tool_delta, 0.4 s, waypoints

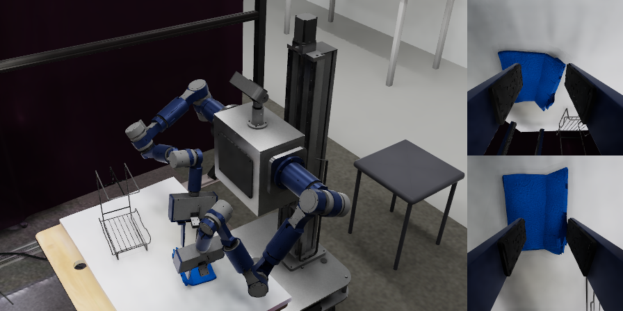R -147 1294 1378, -9 96 -27, -93 -18 -31, 45. L -124 1316 1262, -17 93 33, -89 0 -45, 46. Base. Head 0 48. Camera 1402, 0 56 83, 100 0 0

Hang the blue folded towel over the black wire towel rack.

R515431560521494503501 L500500500500500500499 B500500500 E500500
